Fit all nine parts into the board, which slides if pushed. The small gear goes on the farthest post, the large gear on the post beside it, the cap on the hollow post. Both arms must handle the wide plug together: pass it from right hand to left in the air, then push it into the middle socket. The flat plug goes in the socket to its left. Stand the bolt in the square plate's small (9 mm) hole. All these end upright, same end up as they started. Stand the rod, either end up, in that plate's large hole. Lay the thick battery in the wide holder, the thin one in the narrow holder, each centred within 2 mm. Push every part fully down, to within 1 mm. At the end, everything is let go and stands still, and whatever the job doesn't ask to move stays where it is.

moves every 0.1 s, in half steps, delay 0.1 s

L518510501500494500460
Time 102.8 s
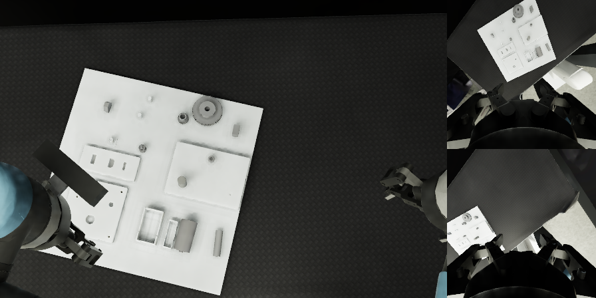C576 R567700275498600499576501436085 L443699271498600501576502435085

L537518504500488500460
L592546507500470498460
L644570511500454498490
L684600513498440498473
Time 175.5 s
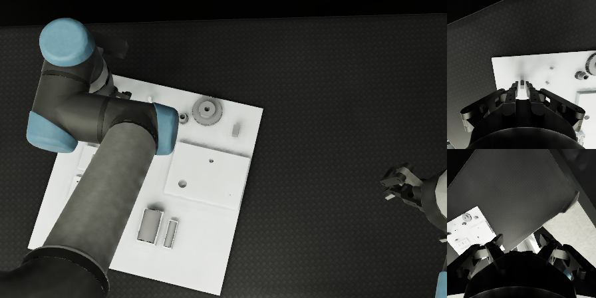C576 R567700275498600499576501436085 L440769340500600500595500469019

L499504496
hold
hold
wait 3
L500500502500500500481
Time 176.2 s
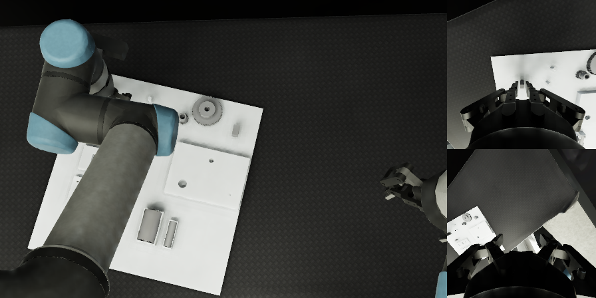C576 R567700275498600499576501436085 L440770340500600500595500469019

L500500502500500500481
L500500502500500500481
hold
L500498502500500500491
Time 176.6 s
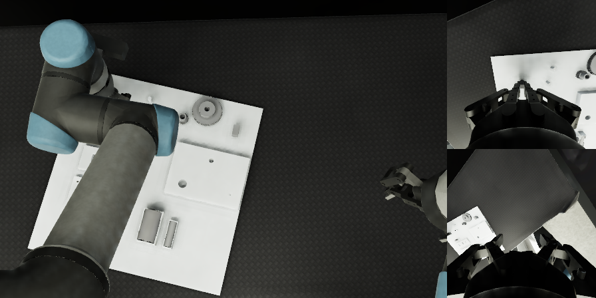C576 R567700275498600499576501436085 L440770340500600500595500469009

L500498502500500500491
L500498500500500500491
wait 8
L500474500
L500450500
L496426478
L491410459502498500491
L475432395502492500491
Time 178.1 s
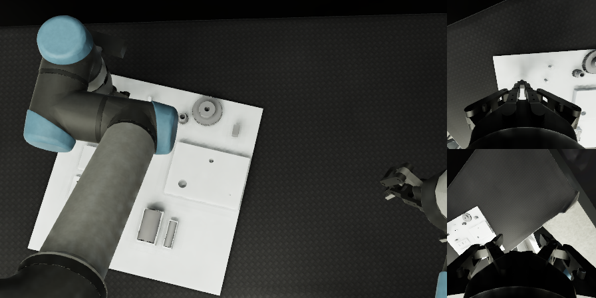C576 R567700275498600499576501436085 L440765339500600499595500469009

L461462336502488500491
L459502332500488500491
L463536344500488500491
L474544391500492500491
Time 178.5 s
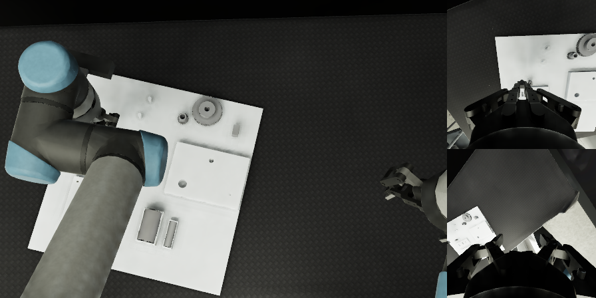C576 R567700275498600499576501436085 L437759324500600500596500473009

L483544432
L492530463
L495518483
L499510492
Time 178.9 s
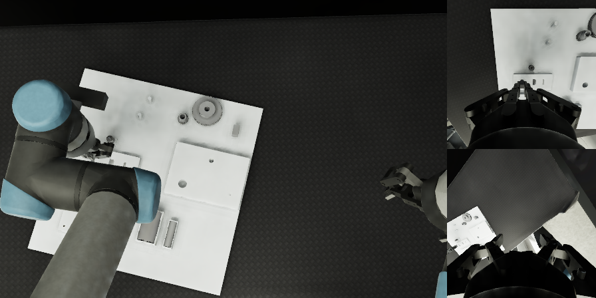C576 R567700275498600499576501436085 L434764314500600500597500475009

L499506496
hold
hold
hold
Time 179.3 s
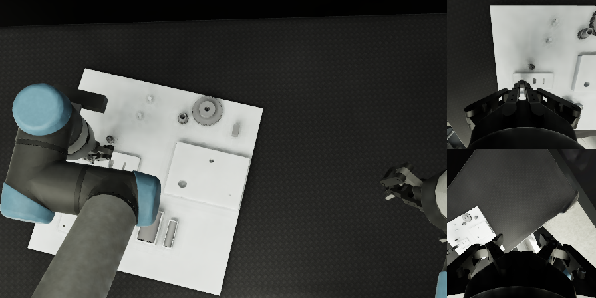C576 R567700275498600499576501436085 L434765313500600500597500476009

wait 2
L500502500
L500504500
L500506500
L500508500
L500508500
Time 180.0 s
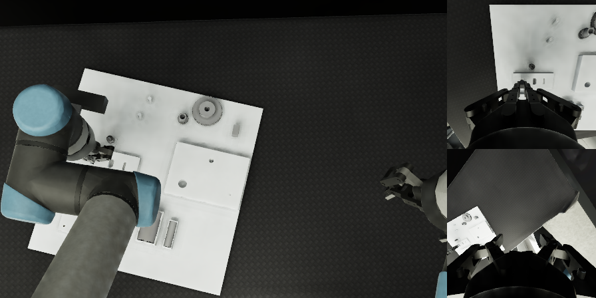C576 R567700275498600499576501436085 L434766313500600500597500476009

L500508500
L500506500
L500506500
L500504500
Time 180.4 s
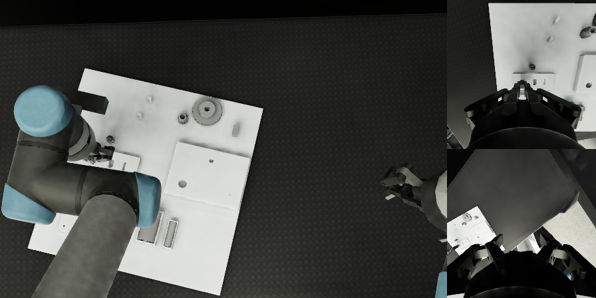C576 R567700275498600499576501436085 L434767313500600500597500476009

L500504500
L500504500
hold
L500504500
